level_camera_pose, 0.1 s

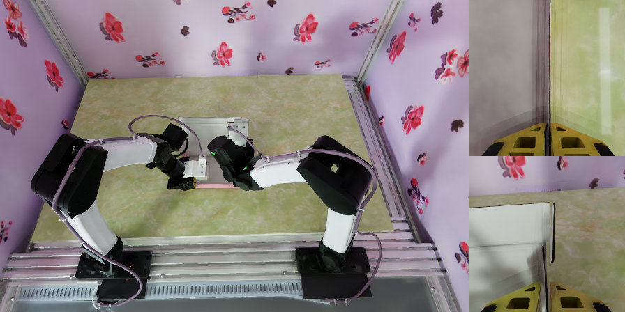R 10 718 546, 9 32 94, 100 -2 -9, 3. L -140 826 423, 42 91 -3, -1 -3 -100, 1. Camera 848, -1 84 54, 100 1 0
R503679386509532594600498491003 L465707356542591497499497400001

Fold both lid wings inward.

R503679386509532594600498491002 L464707356541591497500496400000
